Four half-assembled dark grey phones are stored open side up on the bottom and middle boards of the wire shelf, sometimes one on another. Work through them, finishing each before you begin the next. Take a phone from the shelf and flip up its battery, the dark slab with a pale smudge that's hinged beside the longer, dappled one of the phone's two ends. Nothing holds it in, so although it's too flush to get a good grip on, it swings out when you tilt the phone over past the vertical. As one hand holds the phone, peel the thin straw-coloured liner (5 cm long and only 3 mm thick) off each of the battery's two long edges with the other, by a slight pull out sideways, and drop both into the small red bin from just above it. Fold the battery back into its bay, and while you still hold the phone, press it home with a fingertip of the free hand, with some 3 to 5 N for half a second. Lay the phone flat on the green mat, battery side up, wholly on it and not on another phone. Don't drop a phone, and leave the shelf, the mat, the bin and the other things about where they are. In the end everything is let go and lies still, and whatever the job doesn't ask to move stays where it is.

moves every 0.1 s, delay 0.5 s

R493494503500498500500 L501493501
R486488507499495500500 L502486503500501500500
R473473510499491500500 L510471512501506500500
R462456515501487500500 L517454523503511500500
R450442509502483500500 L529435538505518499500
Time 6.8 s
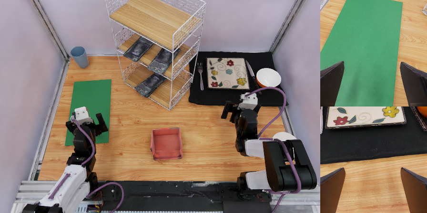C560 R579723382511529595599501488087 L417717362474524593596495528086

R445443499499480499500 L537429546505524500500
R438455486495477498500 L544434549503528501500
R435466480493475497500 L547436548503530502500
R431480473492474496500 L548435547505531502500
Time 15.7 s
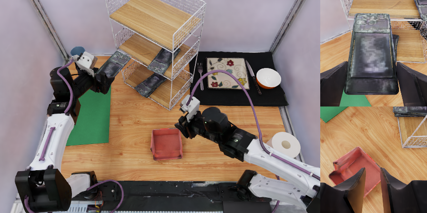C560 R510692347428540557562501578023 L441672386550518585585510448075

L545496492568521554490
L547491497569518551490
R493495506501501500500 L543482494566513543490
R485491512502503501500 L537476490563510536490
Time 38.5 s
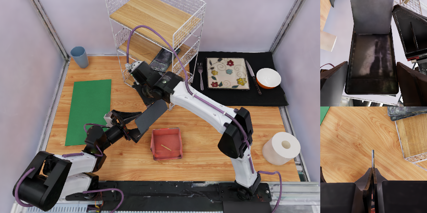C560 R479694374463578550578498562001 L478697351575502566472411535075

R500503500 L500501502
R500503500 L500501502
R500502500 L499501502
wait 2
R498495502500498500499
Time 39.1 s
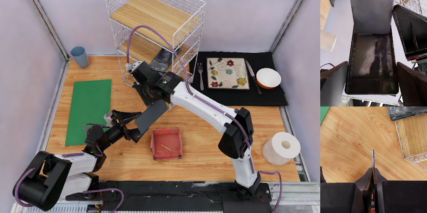C560 R479694374462578550578498562001 L478697351575502566472411535075

R496489504501495501499
R493481506502492503499
R491475510504489504499 L500502502
R490475512505488504499 L500505502
R488475514506488504499 L500507502496499501490
R490478515507491504499 L501510501495500502490
R491480515507494504499 L501511500495500502490
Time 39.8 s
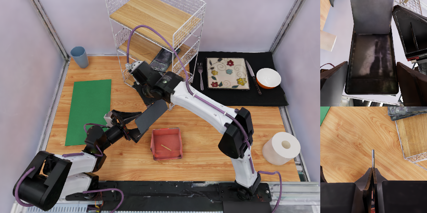C560 R479693374462578549578499563001 L478696351575501566471410534075

R492484514507496504499 L502509499496502501490
R491485515507497504499 L504505495498503501490
R489484516507498505499 L504501494499504500490
R489484516508498505499 L504497493501504499490
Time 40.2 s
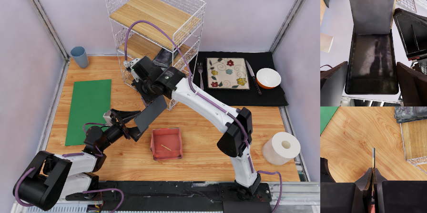C560 R477689373456579544572502570001 L478694352574498568470410531075

R489485517508499506499 L503495494502504499490
R490489515507499505499 L503494495502503499490
R490490513506499505499 L502494495502502499490
R492492509504499504499 L501495497
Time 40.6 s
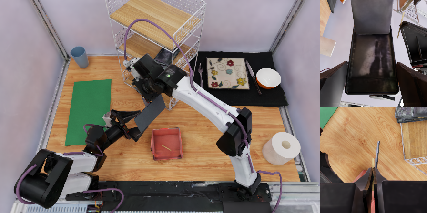C560 R478688373456579542570501572001 L477698353572504570471411535075

R494495505503500503499 L500497499
R497497502
hold
hold
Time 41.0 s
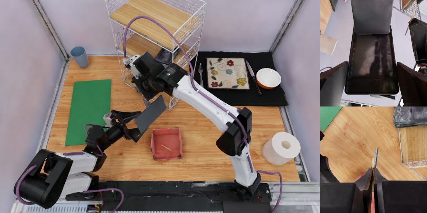C560 R477686375453577544569500573001 L477698352573504568471411535075

R502501498
R502502498
R502502498
R502502498
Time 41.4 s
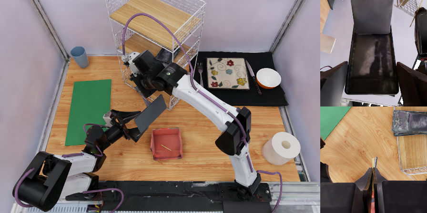C560 R475684377451574546568500573001 L478696352573502568471411534075

R502502498
R502502498
R502501498
R501500498
R501498499
R501498499
R505494493500499500499
R510490487501497501499
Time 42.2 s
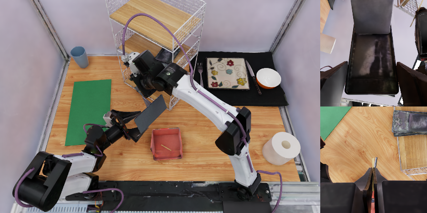C560 R475685377451574546568500573001 L478697352573502568471411534075

R519481474502494502499
R525467464504491505499
R529451455506488508499
R531444450508485510499
R531456445507484510499
R530473441506482508499
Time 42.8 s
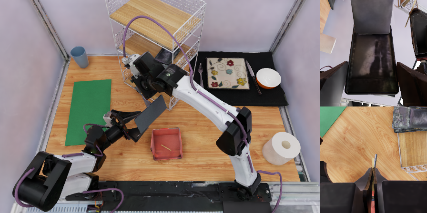C560 R477687375453576544568500573001 L478697352573502568471411534075

R518510451504485505499
R505538463503488503499
R494561477502492502499
R487569486502494502499
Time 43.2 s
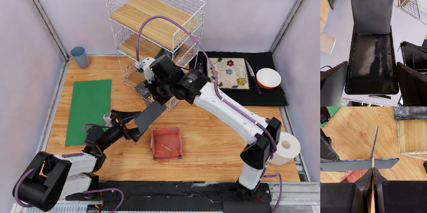C560 R490676363446572544563500577001 L478697352573502568471411535075

R484566491503496505499
R483558493505497508499
R482546495506498509499
R482537497507499510499
